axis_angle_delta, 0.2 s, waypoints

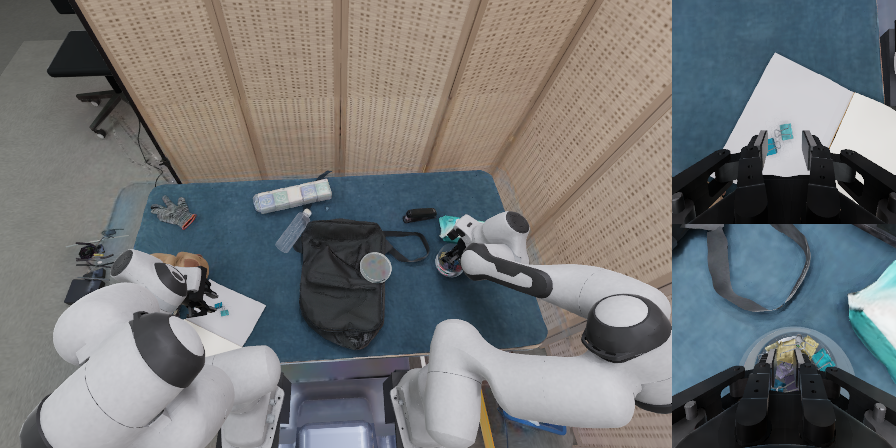R 425 -388 55, 14 28 -95, 70 -71 -10, 17. L 248 382 115, 2 -34 -94, -100 -5 0, 34. Camera -96 2 1160, 51 0 -86, 0 -100 0

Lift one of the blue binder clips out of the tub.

right position: 0.2 0.2 -0.6; rotation: -0.24 -0.35 0.90 0.4; gripper: 0.7
left position: 0.0 0.0 0.0
